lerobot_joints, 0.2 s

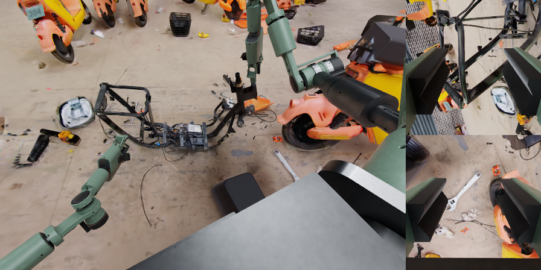R joints 155 -57 -88 -67 10 133 -46, 665 -569 685, 2 -28 -96, 59 -77 23, 44. L joints 59 92 -36 -71 35 40 25, 714 44 502, 82 -41 -40, -29 31 -91, 45. Torso joints 302. Base. Head -27 50. Camera 99 -29 1165, 58 -29 -76, -45 -89 0
{"right_j1.pos": 154.9, "right_j2.pos": -56.9, "right_j3.pos": -88.3, "right_j4.pos": -66.9, "right_j5.pos": 9.6, "right_j6.pos": 132.7, "right_j7.pos": -46.4, "right_grip.pos": 58, "left_j1.pos": 59.3, "left_j2.pos": 91.9, "left_j3.pos": -36.2, "left_j4.pos": -71.1, "left_j5.pos": 34.6, "left_j6.pos": 39.5, "left_j7.pos": 25.4, "left_grip.pos": 60, "t1.pos": 302.3, "forward.pos": 0.0, "left.pos": 0.0, "turn_left.pos": 0.0, "pan.pos": -26.9, "tilt.pos": 50.0}

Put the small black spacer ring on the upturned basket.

{"right_j1.pos": 154.9, "right_j2.pos": -56.9, "right_j3.pos": -88.3, "right_j4.pos": -66.9, "right_j5.pos": 9.6, "right_j6.pos": 132.7, "right_j7.pos": -46.4, "right_grip.pos": 57, "left_j1.pos": 59.3, "left_j2.pos": 91.9, "left_j3.pos": -36.2, "left_j4.pos": -71.1, "left_j5.pos": 34.6, "left_j6.pos": 39.5, "left_j7.pos": 25.4, "left_grip.pos": 59, "t1.pos": 302.3, "forward.pos": 9.7, "left.pos": 0.2, "turn_left.pos": 0.0, "pan.pos": -26.9, "tilt.pos": 50.0}
